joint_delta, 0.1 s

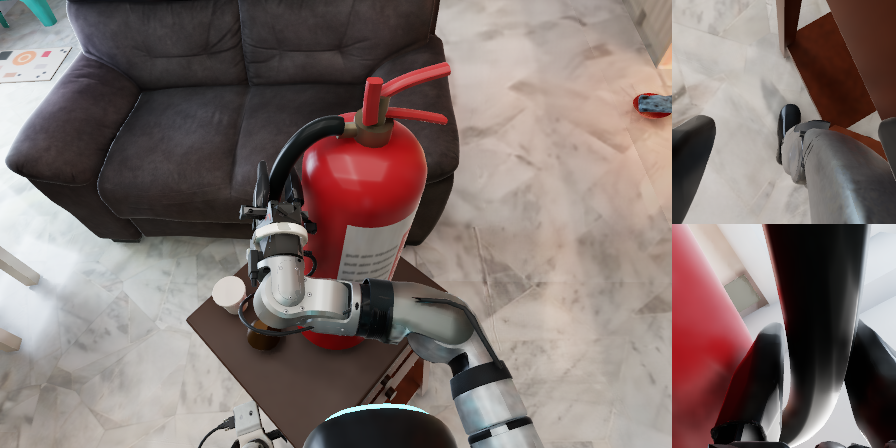R joints -99 -5 60 18 -93 11 81, 385 90 1157, 99 5 13, -10 91 39, 25. L joints -12 7 16 80 -4 -5 -8, 187 228 558, 46 7 -89, 24 -97 5, 89. Camera -1 0 1579, 57 4 -82, -6 -99 -8

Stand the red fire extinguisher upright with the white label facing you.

R477586537614461519502475
